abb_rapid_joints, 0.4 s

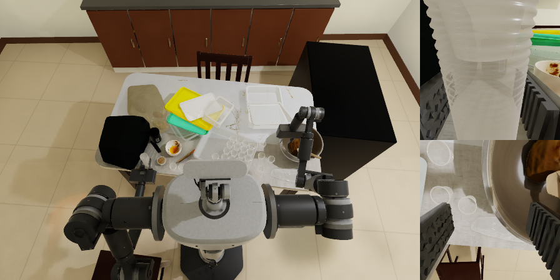R joints -69 75 101 -108 13 130 -5, 484 -433 199, 2 -1 -100, -3 -100 1, 56. L joints -54 -98 98 -101 5 -24 6, 422 392 82, 100 -7 -1, -7 -100 0, 42. Camera -179 15 1399, 49 -1 -87, -2 -100 0
T_ROB_R: MoveAbsJ [-68.7,74.9,100.9,-108.4,12.6,130.4,-5.4], vmax, fine, tool0;
T_ROB_R: g_MoveTo 56.5;
T_ROB_L: MoveAbsJ [-54.0,-98.4,98.1,-100.8,5.4,-23.6,6.4], vmax, fine, tool0;
T_ROB_L: g_MoveTo 42.2;

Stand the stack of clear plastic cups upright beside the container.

T_ROB_R: g_MoveTo 55.6;
T_ROB_L: MoveAbsJ [-54.5,-98.3,97.9,-99.3,5.3,-24.6,6.6], vmax, fine, tool0;
T_ROB_L: g_MoveTo 37.7;
